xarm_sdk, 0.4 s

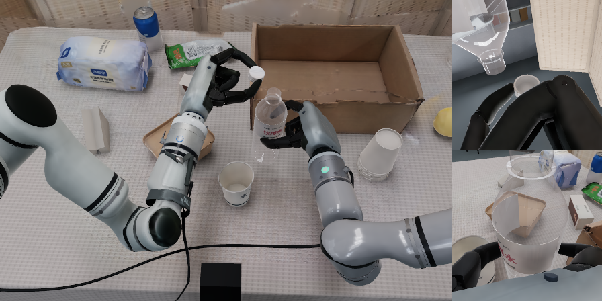R 423 -58 144, 29 89 -36, 95 -30 0, 55, tips -1 97 122, -13 140 143, -18 80 87, -32 84 75, -49 86 65. L 450 -27 264, 27 -93 24, 93 32 17, 26, tips 16 95 117, 41 118 142, 31 82 79, 47 86 69, 60 82 58. Camera -11 -21 729, 55 6 -84, 6 -100 -4
right.set_servo_cartesian([423.2, -57.7, 144.4, 179.5, -69.1, 72.7])
right.set_gripper_position(459)
right.move_thumb(-0.8, 97.0, 122.2)
right.move_index(-12.8, 139.7, 143.3)
right.move_middle(-18.1, 80.3, 87.0)
right.move_ring(-32.4, 83.9, 75.3)
right.move_little(-49.1, 86.0, 64.8)
left.set_servo_cartesian([450.1, -27.0, 263.7, 36.5, 72.9, -36.1])
left.set_gripper_position(214)
left.move_thumb(16.4, 95.1, 116.6)
left.move_index(41.1, 118.5, 141.6)
left.move_middle(31.1, 82.2, 78.9)
left.move_ring(47.2, 86.0, 68.9)
left.move_little(59.9, 81.8, 57.6)

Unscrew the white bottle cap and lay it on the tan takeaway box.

right.set_servo_cartesian([386.9, -78.0, 123.7, 179.3, -68.8, 76.5])
right.set_gripper_position(79)
right.move_index(-12.8, 139.4, 143.3)
left.set_servo_cartesian([449.2, -6.5, 243.3, 89.5, 67.3, 12.9])
left.set_gripper_position(0)
left.move_thumb(16.5, 95.0, 116.8)
